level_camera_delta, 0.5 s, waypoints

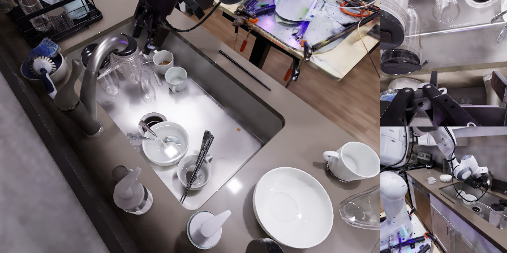R -145 420 489, -54 80 -27, 48 2 -88, 72. Camera 536, 0 89 46, 100 0 0

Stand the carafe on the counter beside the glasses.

R500616530509515483508
